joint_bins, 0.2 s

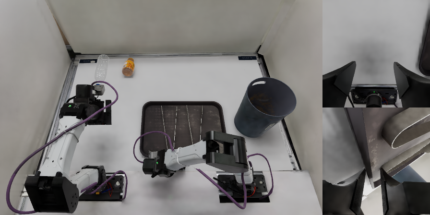R joints 85 114 64 -53 35 3, 122 -64 19, 55 -23 -80, 82 -1 57, 25. L joints -2 62 55 -54 -1 -2, 234 296 159, 49 0 -87, 0 -100 1, 72. Camera -179 21 945, 52 2 -86, 0 -100 -2

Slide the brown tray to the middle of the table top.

128 128 127 129 129 128 61 128 128 128 128 128 128 214
